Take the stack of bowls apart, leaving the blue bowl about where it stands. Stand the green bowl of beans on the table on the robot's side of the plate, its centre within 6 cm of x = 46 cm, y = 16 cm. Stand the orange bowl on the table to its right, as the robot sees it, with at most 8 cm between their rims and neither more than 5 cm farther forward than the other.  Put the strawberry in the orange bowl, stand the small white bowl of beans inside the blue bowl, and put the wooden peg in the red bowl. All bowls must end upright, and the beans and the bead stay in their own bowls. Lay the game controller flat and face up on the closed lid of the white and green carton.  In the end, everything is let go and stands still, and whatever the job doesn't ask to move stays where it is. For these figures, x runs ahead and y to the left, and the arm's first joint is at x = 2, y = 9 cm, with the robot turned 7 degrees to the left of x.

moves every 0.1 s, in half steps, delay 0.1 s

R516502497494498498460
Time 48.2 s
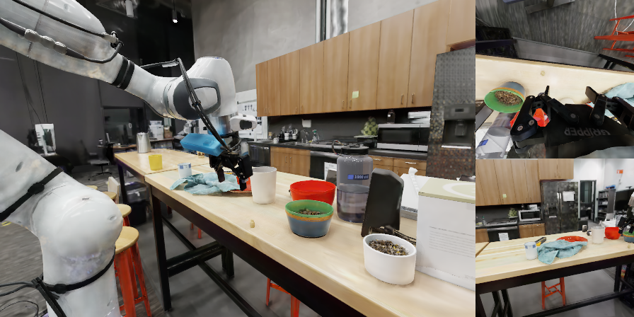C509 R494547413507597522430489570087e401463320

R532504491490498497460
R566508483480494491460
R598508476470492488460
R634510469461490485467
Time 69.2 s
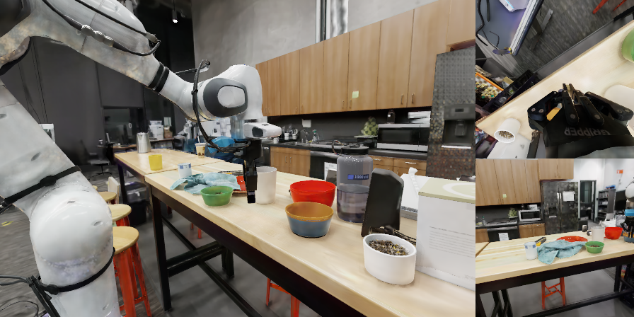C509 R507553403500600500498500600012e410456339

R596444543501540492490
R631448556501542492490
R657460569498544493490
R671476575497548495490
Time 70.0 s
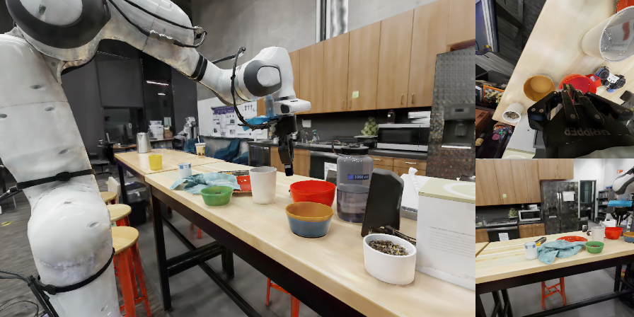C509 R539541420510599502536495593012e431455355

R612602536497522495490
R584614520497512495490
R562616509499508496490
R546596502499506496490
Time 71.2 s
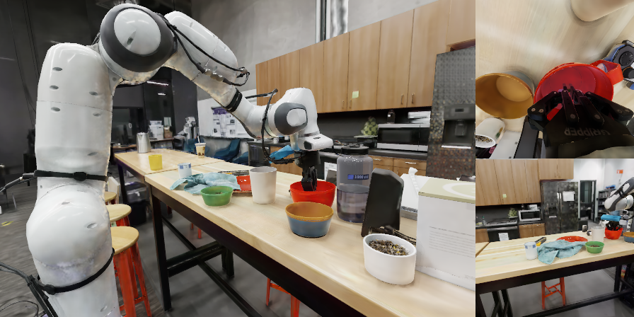C509 R556566426511599500545496589012e451462369

R506508495
R503508499
R501504498
hold
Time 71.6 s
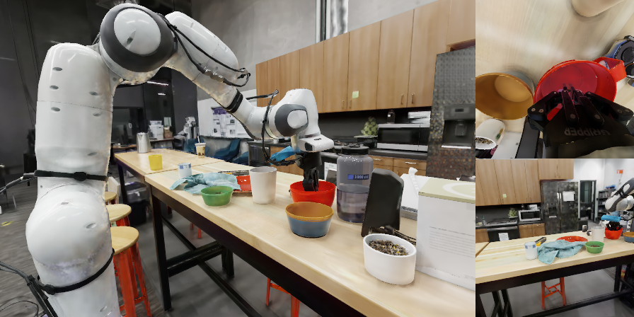C509 R557566425511599500547494588012e451462369

hold
hold
hold
R500498500498500499514
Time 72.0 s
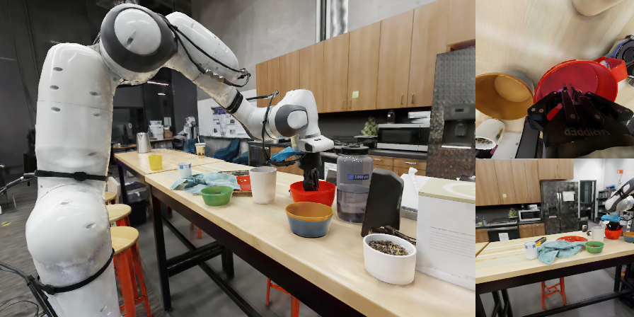C509 R557567425512599500547495588012e451462369

R500498500498500499512
R499498502500500500512
hold
R497480501
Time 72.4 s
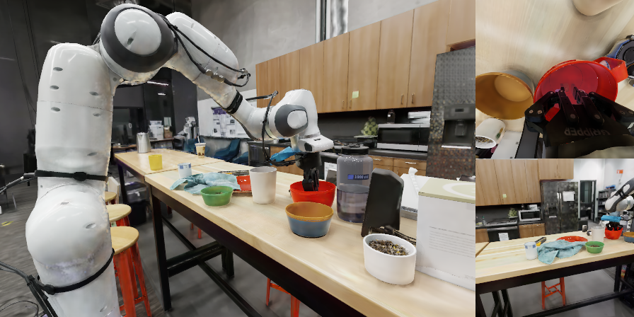C509 R557567425512599499546495588024e451462369

R496460501
R486420498
R477382495
R463368484
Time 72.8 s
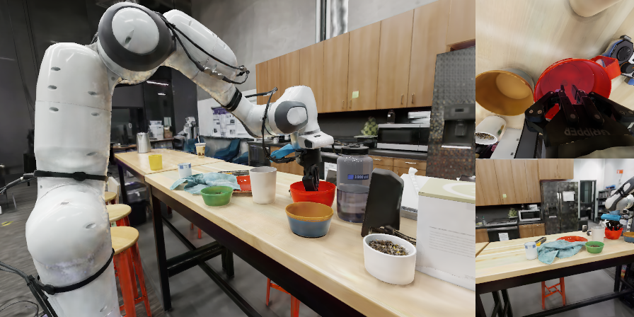C509 R557562425513599500547494588024e449461368

R453370477
R448404467491474503506
R447438462484448503506
R439472453477426505500
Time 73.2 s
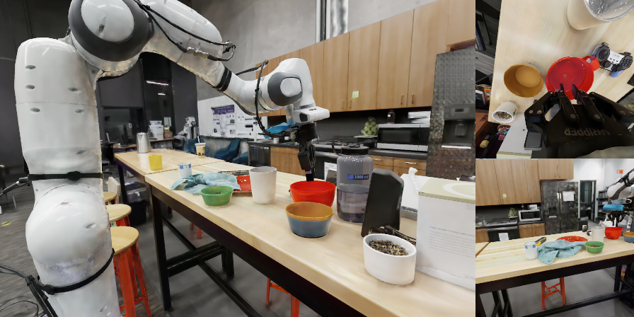C509 R553543422514599498539496592030e441458363

R431496447475416507500
R415506437474408509500
R402508433474402509500
R395506435474400509500
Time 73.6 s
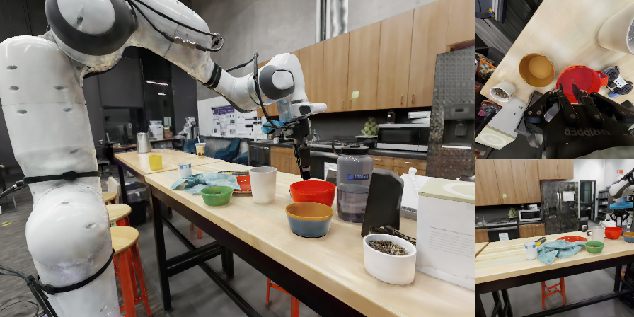C509 R547543416514599492504507600030e436456359

R393508439473398506500
R408522446473396506500
R425538453475396507500
R453552464479406506500
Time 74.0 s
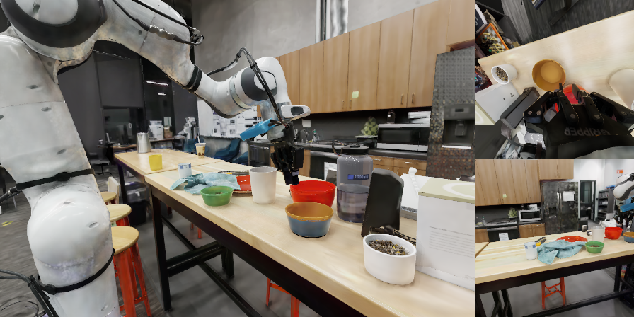C509 R534546407517597484451523584030e426455353

R473560473484418505500
R485546481491444503500
R491526489495466503500
R493508496499480502500
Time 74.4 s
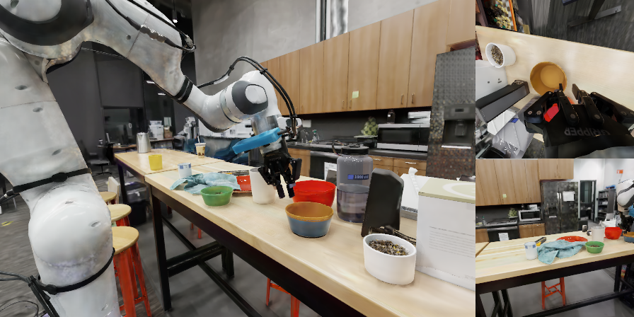C509 R531553404521596482428527564030e423455350

R494498500502488501500
R494496500502490501500
R494496498502492501500
R494498498502494501500
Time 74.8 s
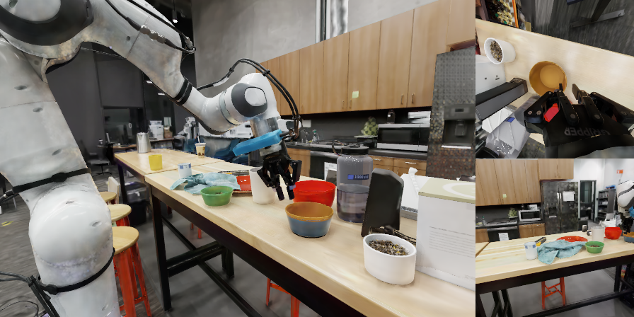C509 R531554404521596482425528560030e423455350

R494498498
hold
hold
hold
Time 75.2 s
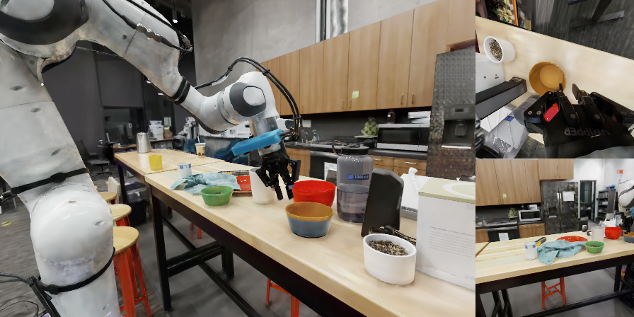C509 R530553404521596484424527559030e423455348

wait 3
R504512499
R508522496
R508532494
R511538493
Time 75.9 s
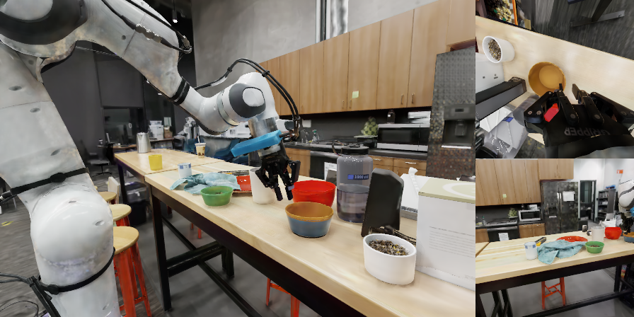C509 R530555403522596484424527559030e423455348

R510532495
R509522497
R509512499
R508506501
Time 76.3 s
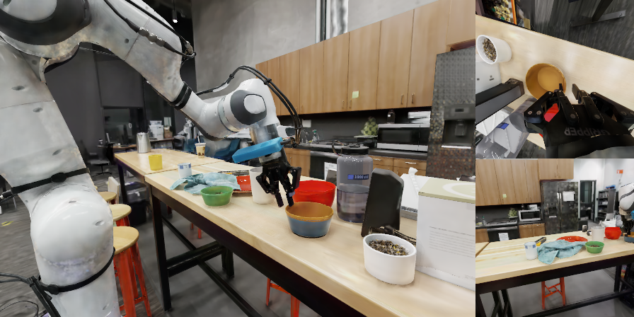C509 R530558403521596484423527559030e424455349

R508504501
R509504499
R509502499
R507500498
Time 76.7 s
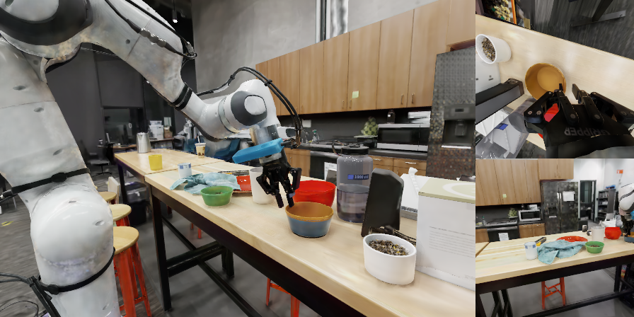C509 R531559403521596484423527558030e424455349

R506498500
R504496501
R503496503
hold
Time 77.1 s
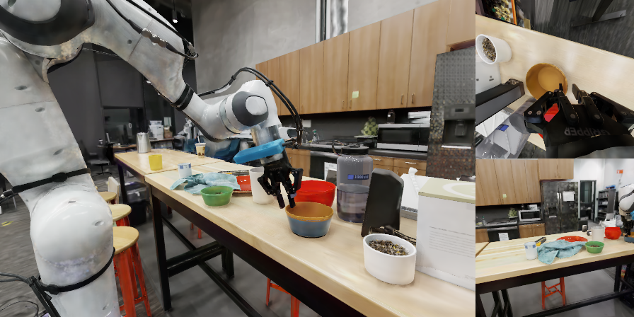C509 R532559403521596484424527559030e425455350

hold
hold
hold
hold
hold
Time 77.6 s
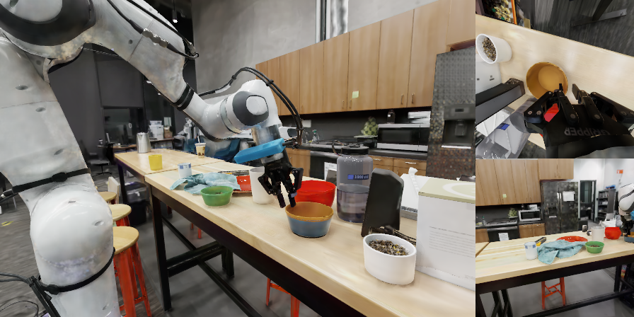C509 R532559403522596484424527559030e425455350

hold
R499500497499500502470
R499500497499500502470
R499500497499500502475
